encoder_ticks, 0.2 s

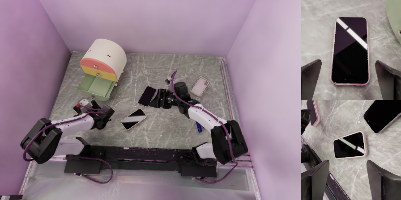R joints 25 79 40 1 -32 32, 263 -60 131, 38 77 -51, 35 -63 -70, 64. L joints -33 73 23 -31 -68 -79, 217 332 61, 56 73 -38, 79 -61 -1, 89. Camera -162 -49 974, 47 1 -88, 4 -100 1
2337,2945,2501,2058,1680,2408,64,1668,2877,2307,1695,1278,1152,89

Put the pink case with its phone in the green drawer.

2337,2945,2501,2058,1680,2408,64,1668,2876,2302,1709,1283,1158,89
